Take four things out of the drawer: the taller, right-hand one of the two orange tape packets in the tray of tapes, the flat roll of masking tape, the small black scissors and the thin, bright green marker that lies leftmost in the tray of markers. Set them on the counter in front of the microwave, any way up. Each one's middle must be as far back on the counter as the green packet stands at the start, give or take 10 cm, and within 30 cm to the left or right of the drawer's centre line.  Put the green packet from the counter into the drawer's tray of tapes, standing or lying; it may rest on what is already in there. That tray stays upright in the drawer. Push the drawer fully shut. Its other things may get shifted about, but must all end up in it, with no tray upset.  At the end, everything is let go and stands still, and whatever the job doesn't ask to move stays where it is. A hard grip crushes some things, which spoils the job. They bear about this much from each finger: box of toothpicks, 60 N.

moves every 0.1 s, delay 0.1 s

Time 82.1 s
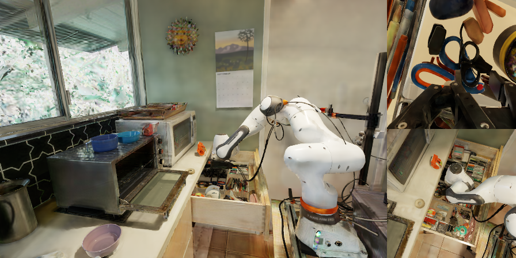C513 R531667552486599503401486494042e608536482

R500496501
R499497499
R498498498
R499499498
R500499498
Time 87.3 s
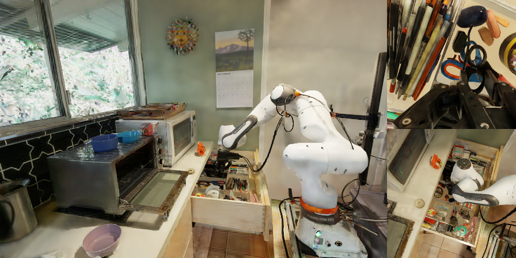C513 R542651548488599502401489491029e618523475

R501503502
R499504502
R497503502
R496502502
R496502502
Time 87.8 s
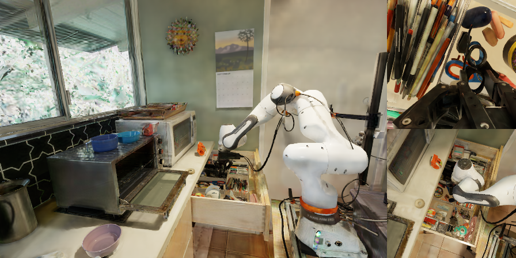C513 R543651548489599502401490492029e618522475

R496502502
R496502502
R496502502
R496502502
R496501503
R497500504
R498500504
R499500504
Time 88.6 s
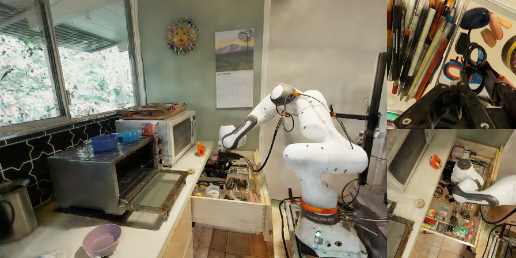C513 R543652548489599502401489492028e617523475

R499500502
hold
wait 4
R501488499
R502477498
R503453495
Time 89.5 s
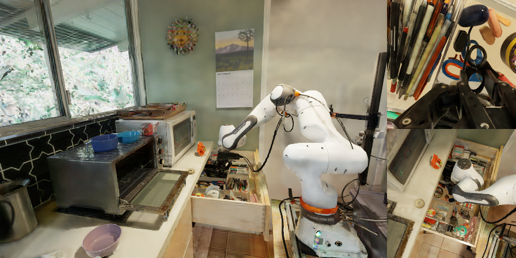C513 R542651549488599503401488492029e618522474

R506431491
R510414485
R514406479499499497490
R503415471498499495490
R491427465498499494490e495461457
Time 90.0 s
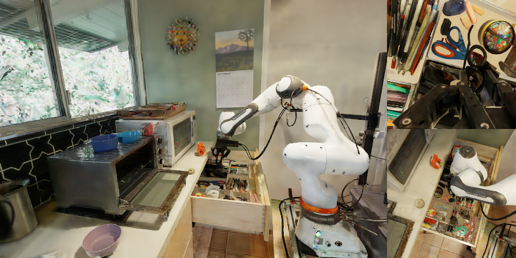C513 R539623551483598505402484492029e619513466

R468453460498499494490e486477475
R449474459497500495490
R436495461497501496490
R428506466497501497490
R431512473497501496490
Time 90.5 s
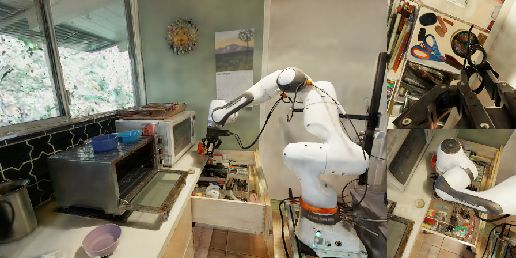C513 R517610538485599505402485490028e612507460

R436515480497502496490
R455519489497502496490
R470522495498502497490
R486524500498502497490
R496524503499502497490
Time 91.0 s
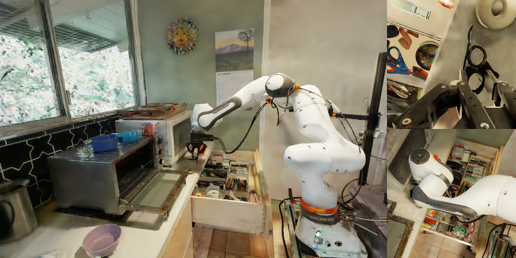C513 R497615531486599503402486489028e602513466

R500522504499502497490
R501521503500502497490
R500514502
R500507502
R501505500501502498522
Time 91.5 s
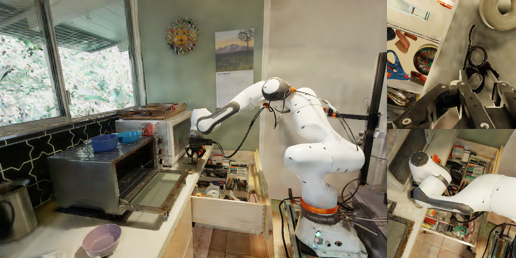C513 R497621532487599502401487490028e600517469

R502505500501502498522
R502505500501502498522
R502505500501501499513
R501503500
hold
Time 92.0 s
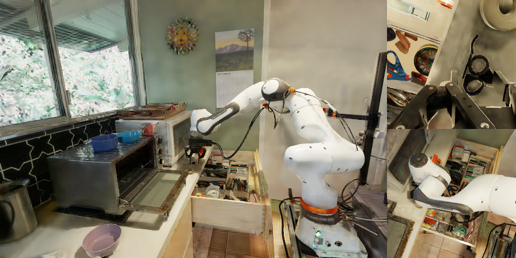C513 R497623532488599502401488491050e600517469

hold
hold
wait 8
R502487499
R503476499
R512463502500497499500
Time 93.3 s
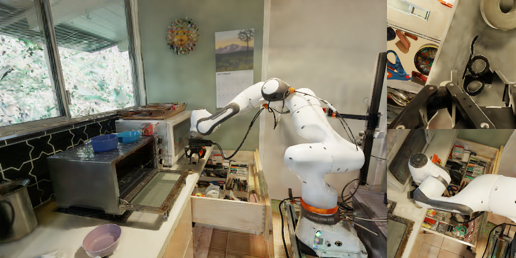C513 R497622532488599503401488491050e600517469

R521453504499495498500
R542462512499486496500
R558475519498479495500
R572490526497472495468
R580501528496468495468
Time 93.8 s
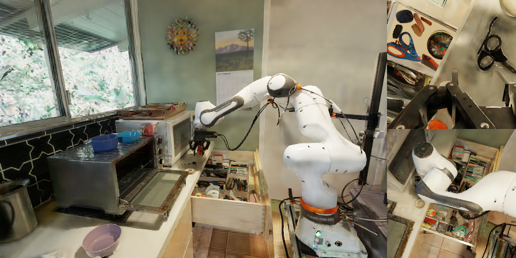C513 R510611540490599505404492475047e608513467

R581507528496465495471
R579510527496464496482e542512510
R574515528496464496493e539518514
R571520530496464496500
R566528533496465496500
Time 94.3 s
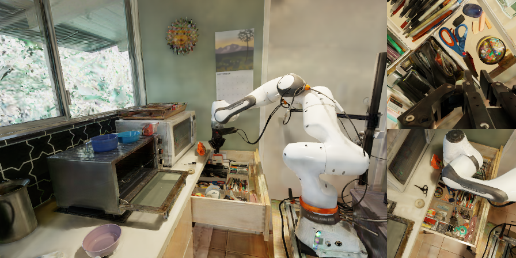C513 R542615554497600502422499438018e621516469

R562533537496466497500
R557541540496469497500
R554549542496471497500
R547558542497474498500
R541563541497476498500
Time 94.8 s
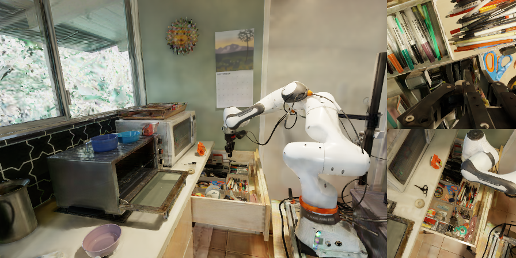C513 R564628567502600501448502415018e629525474

R529562535497481499500
R518559530498486500500
R507552524499490500500
R501547520500493500500
R498538516500495500500e492535514
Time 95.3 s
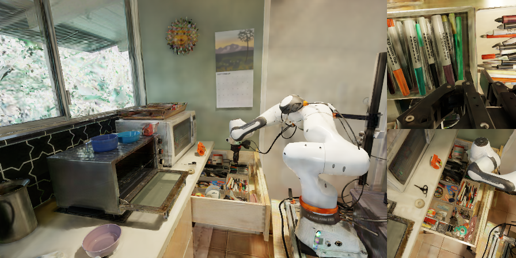C513 R576651576504600498465500406018e632541482

R498532514500497500500e493530511
R498519512
R499510511
R499502511
R499498511
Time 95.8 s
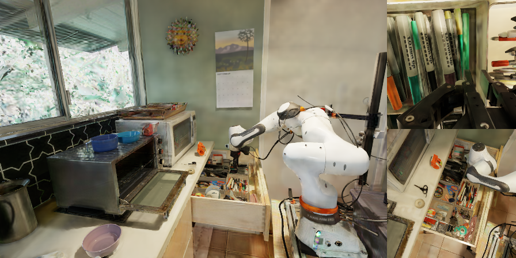C513 R576662577504600498466499406018e631549485

R499497510
R499498509
R500499507
R500501504
hold
